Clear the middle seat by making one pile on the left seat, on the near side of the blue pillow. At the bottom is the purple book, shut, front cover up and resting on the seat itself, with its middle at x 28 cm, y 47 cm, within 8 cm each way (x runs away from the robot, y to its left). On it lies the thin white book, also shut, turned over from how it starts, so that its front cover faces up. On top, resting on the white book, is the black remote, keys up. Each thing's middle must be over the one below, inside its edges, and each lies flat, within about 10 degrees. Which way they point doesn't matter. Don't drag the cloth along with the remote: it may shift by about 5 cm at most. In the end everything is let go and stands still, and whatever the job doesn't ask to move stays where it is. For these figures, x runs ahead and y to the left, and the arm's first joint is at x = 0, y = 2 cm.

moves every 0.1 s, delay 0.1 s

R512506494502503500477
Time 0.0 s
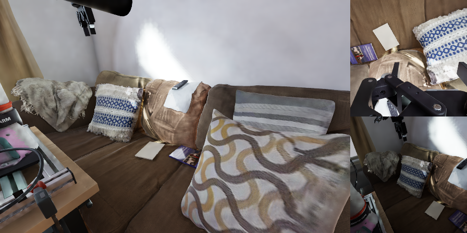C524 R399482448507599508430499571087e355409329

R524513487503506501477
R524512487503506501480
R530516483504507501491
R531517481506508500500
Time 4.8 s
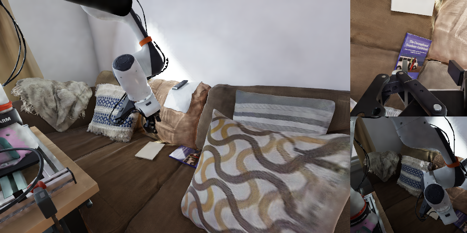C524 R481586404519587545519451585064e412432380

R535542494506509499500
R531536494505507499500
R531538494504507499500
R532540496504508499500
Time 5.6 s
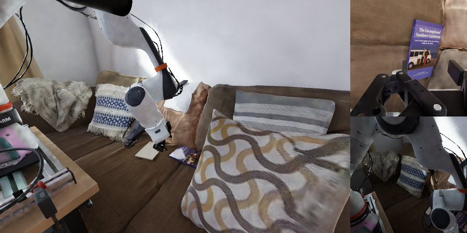C524 R493607400525583549533445577064e426451386

R528539504505508499500
R526536504505507499500
R522527503504506499500
R520522504503506499500
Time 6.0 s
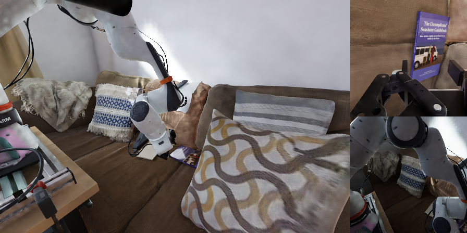C524 R498617400528582550538443573064e431461387

R518518505503506500500
R517515507503505500500
R515513506503505500500
R514512505503505500500
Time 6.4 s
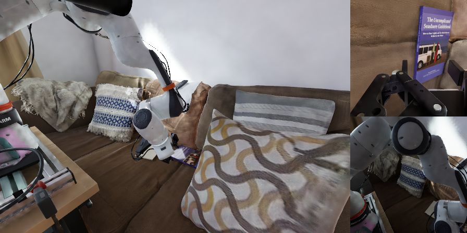C524 R500622401529581550540442571064e433466387

R513511504503505500500
R513510503503505500500
R513510503503505500500
R512508503503504499500
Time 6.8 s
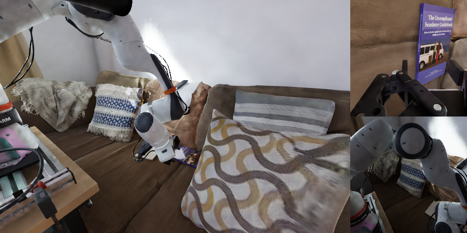C524 R502624402530581550542441569064e434469387

R510505503502503499500
R509503503502503499500
R508501503502502499500
R508500502502502499500
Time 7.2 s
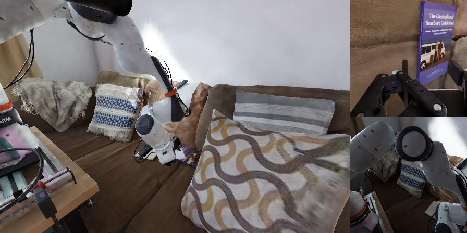C524 R502626402531581550542441568064e435471387

R507500502
R506500501
R504500501
R502500500
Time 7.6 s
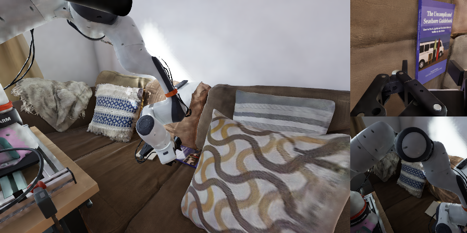C524 R504626402532580551543440567064e435471387

hold
hold
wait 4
R507509510
R514518519
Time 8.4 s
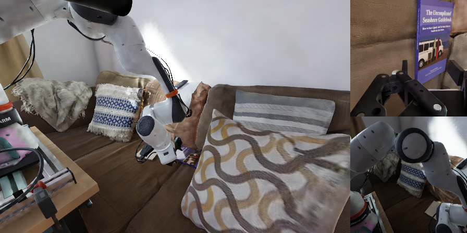C524 R505626403533579551543439566064e436473387

R513518518
R516525520
R519530522499501502500
R522531523499502502500
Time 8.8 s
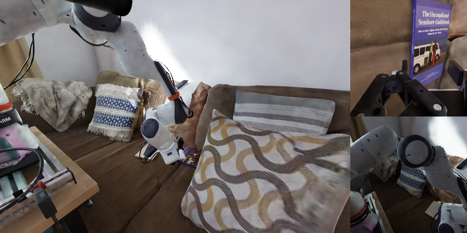C524 R508630409533578554541437566064e436479387

R522535523499502502500
R520539522498501502500
R514541515497500502500
R509542510497500502500
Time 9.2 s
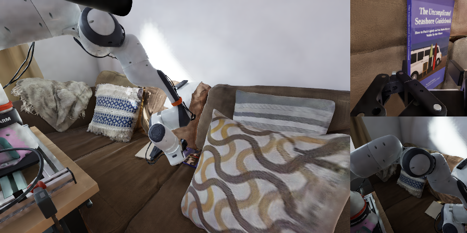C524 R514639416533577554542436565064e436489388

R503542504497500502500
R499541501497500502500
R499537502497501502495
R500533504498501502495
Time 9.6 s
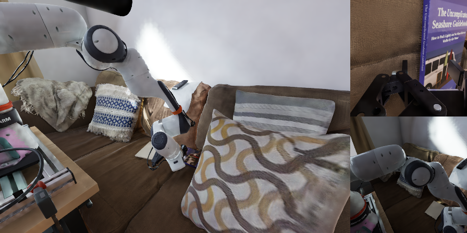C524 R513649417532578554542437566064e436499388

R505525510498501501492
R507525514
R507525514497501502494
R506525515497500502500e494536494
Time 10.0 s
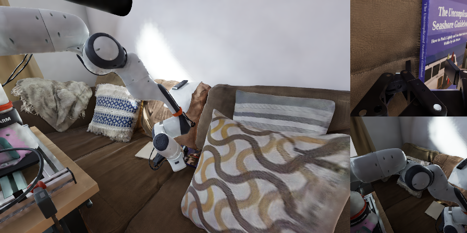C524 R516650421533577555542436564055e435504387

R503524510497500502495e495531493
R499523505497500502500
R497522501498500502460
R496520499498499502460
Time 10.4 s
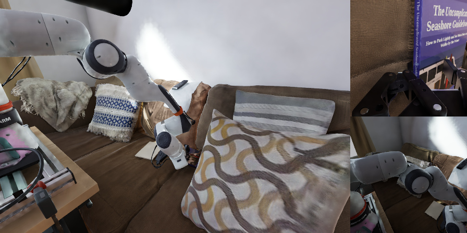C524 R518652424534577554542437565048e435507387

R495519499498499502460
R492518497497499502460e497515497
R491520496497499503460
R491520496497499503460
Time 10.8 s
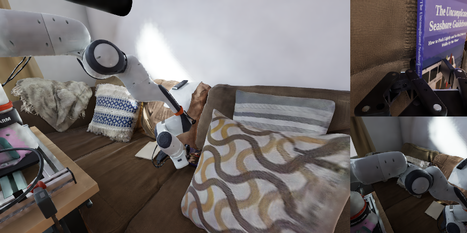C524 R519651425534577554542436564044e435507386

R491520496497499502460
R491520496497499502490
R491520496497499502490
R491520496497499502490
R491520496497499502490
R493509496497499502490
R495498495497499502490
R498480496497499502490
R501464497497499502490
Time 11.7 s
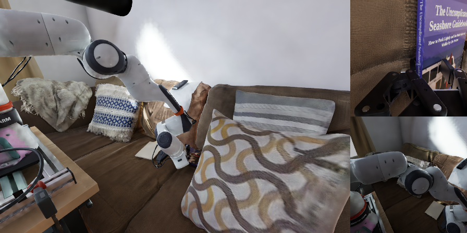C524 R519650425534577554542436564042e436505386

R503450501497500503490
R506440506497500503460
R506433512498501503464
R506430517498501502469
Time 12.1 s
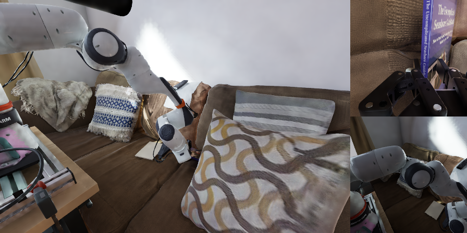C524 R522639426533578554542437566026e436496387

R494429513499499502474
R481430507498497503479
R463442500498493504485
R448453495498489504487
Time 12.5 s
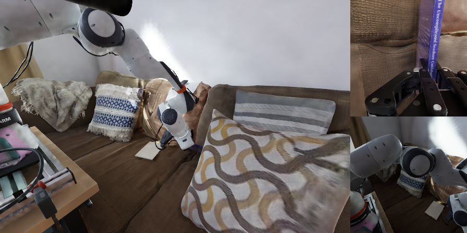C524 R523623429532578554540437566012e436483389

R440460495499486504488
R449469496500488503488
R448471496500486503490
R447471497501485503490
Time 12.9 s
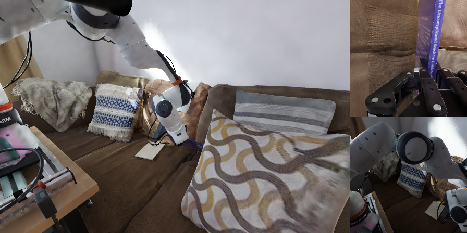C524 R511617428525578557534438570012e434471389

R442470498501483503490
R450471499501485502490
R449470499500485502490
R447469499501484502490
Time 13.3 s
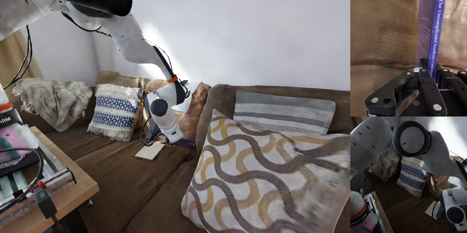C524 R499614428516578560525438574012e432464388

R442469499501482502490
R450471498501485502490
R449471497501485502490
R449471498501485502490
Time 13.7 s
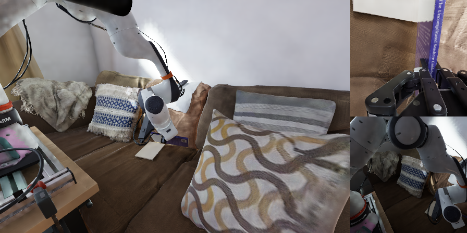C524 R487611428507578562515437576012e429458387

R450471498501485502490
R453472498500486502490
R463475498500490502490
R468476498500491502490e488473491
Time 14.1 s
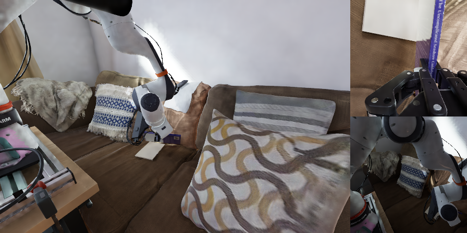C524 R476608428498578563507437578012e427453387

R471478498501492502490e490476491
R474479497501492501490
R477480497501494501490
R479480496501494501490
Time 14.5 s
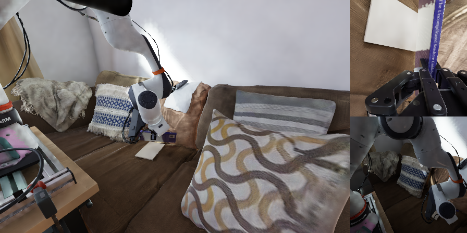C524 R471606428494578563502437578012e426450386

R480480497501495502490
R481480497501495502490
R481481497501495502490
R483482498501495501490
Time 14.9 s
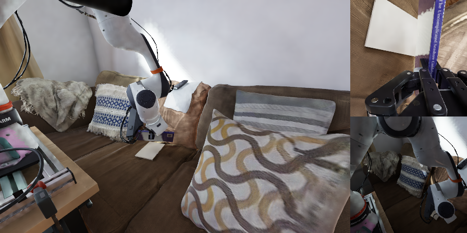C524 R468605428492577563500437578012e425449386

R486483498501496501490
R488483498501497501490
R490484498
R490484498
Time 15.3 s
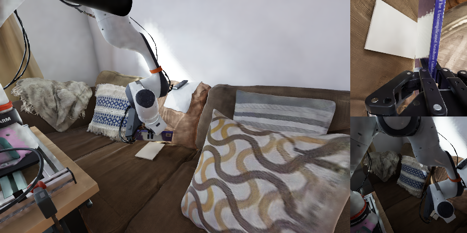C524 R467605428491577563499437577012e425448385

R491485498
R492486498
R495489498
R497493498
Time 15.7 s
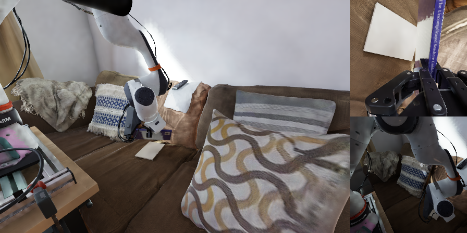C524 R465601428489577563497436577012e424445385

R499498499
hold
R502503500
R503504500
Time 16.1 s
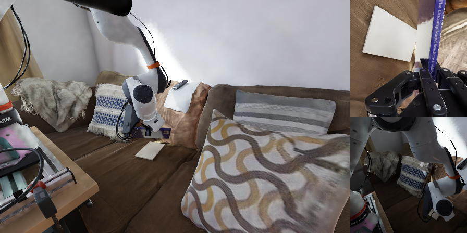C524 R464600427489577563497436577012e423444384

R503504500
R488502499500496501490
R473501499500491501490
R458501499500488501490
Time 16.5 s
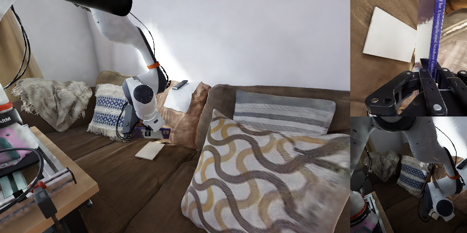C524 R462600427487576563497436577012e422444384

R450499500500486500490
R445496501501484499490
R458494502501487499490
R459492503501487498490
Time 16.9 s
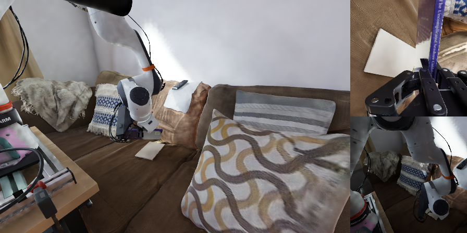C524 R448601427477576561489436576012e421443385

R458491503502486498490
R452492504502485498490
R460493503502488498490
R458494504502487498490
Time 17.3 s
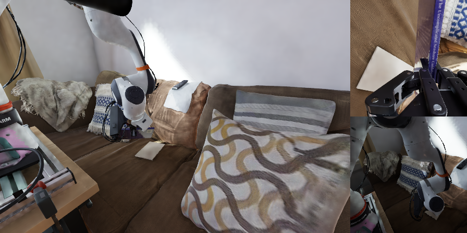C524 R436600428469575559481435573012e418441386

R457494505502486498490
R452494506502484499490
R461494505501487499490
R460494506501487498490
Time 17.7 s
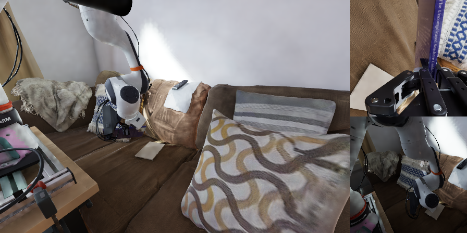C524 R424600429461574555473434570012e415439388

R459495507502486498490
R454495508502485498490
R463496506502487498490
R461497506501487498490
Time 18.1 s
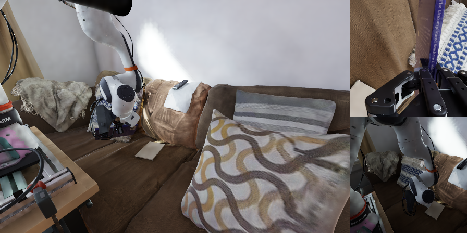C524 R412599432454572551466432565012e412439390

R460498507501486498490
R455498508502485498490
R464499506501487497490
R463500507501487497490
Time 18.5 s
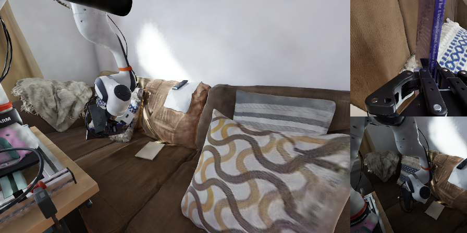C524 R400599434447571547460430560012e409438392

R462501507501486497490
R457501509501485497490
R466502507501487497490
R464504507501486497490
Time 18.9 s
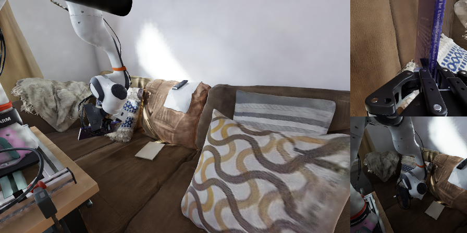C524 R388598437441570541454429554012e405438395

R463505508501486497490
R458507511502485497490
R467507510501487497490
R465510512501487497490
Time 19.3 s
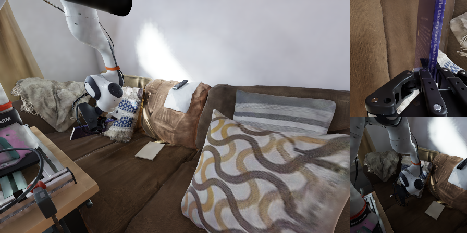C524 R377598439436569534448429547012e401439398

R464512515501486497490
R460514518501485498490
R468515515501488498490
R466518516501488498490
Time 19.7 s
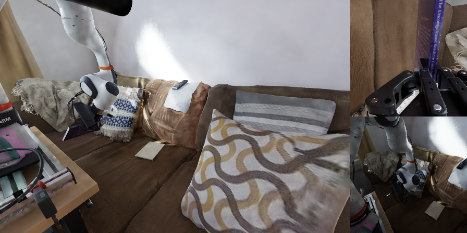C524 R366598443432568527442428538012e396440401

R464519517500488498490
R459520520500486498490
R467519518500489498490
R465521519500489498490
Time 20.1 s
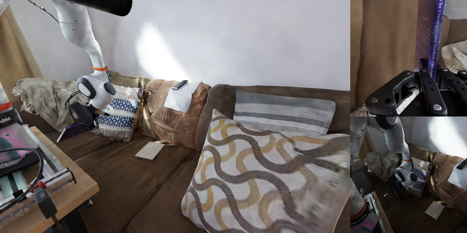C524 R355600446429568519438427530012e392443405

R463522520500489499490
R460524522500487499490
R467522519500490499490
R466526521501491499490
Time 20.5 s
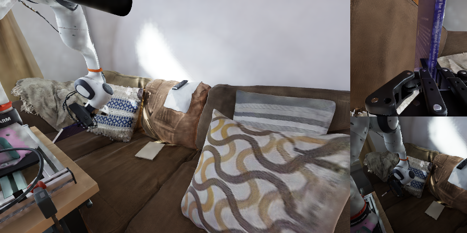C524 R345603450427567510436427522012e388447409

R464529522501491499490
R461532524501490499490
R468529520500493498490
R468533521500495498490
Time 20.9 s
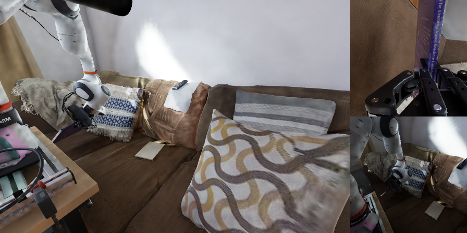C524 R336607455426567504434426515012e384453413

R468537521500497498490e489541519
R472535519e492539516
R477537516
R483537513
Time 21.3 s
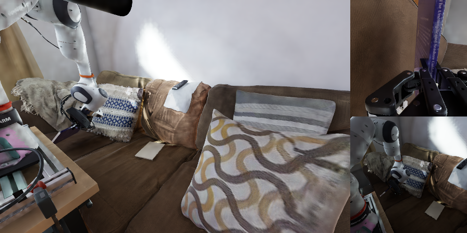C524 R328613458426567501434426512012e381460417

R489533510
R492528508
R498527506501500499514
R504528504
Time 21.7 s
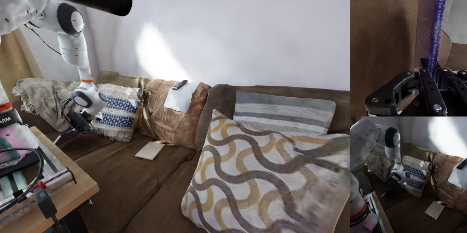C524 R327619459426567501434426513012e381466419

R507534503501499499525
R509540501501500499516
R507546500501500500521
R504549499501500500513
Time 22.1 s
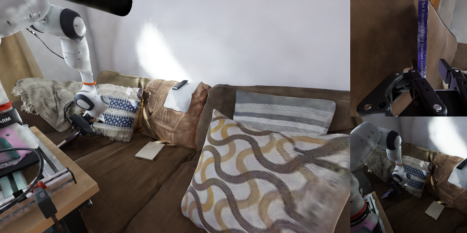C524 R330626459427568501433427514038e382472420

R506545499502499500511
R510540500
R517529501
R522520501
